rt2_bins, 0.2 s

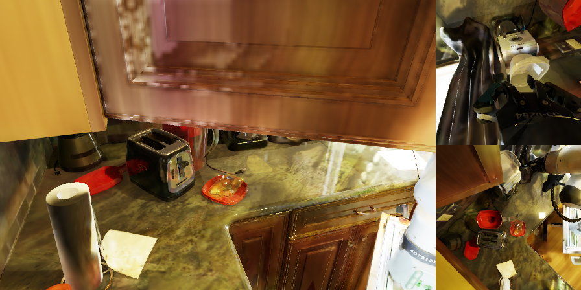R 641 -326 474, 53 -34 -77, 74 64 23, 52. Camera 175 780 678, 47 -74 -48, -84 -54 0

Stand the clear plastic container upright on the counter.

0 136 120 129 127 126 127 106
